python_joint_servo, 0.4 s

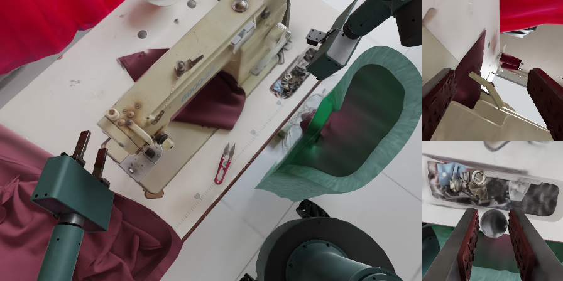R joints 141 -79 43 87 37 -106 -142, 472 -304 64, 19 3 -98, 16 -99 1, 20. L joints -118 -93 107 -75 -51 45 -57, 679 167 124, 61 -72 -34, 41 -8 91, 50. Camera 412 127 687, 18 -20 -96, -75 -66 0
right.servo_j([2.458, -1.380, 0.758, 1.515, 0.648, -1.846, -2.477])
right.gripper.move(0.020)
left.servo_j([-2.059, -1.622, 1.865, -1.302, -0.891, 0.785, -0.996])
left.gripper.move(0.050)

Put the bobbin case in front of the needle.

right.servo_j([2.463, -1.394, 0.750, 1.507, 0.652, -1.832, -2.475])
right.gripper.move(0.017)
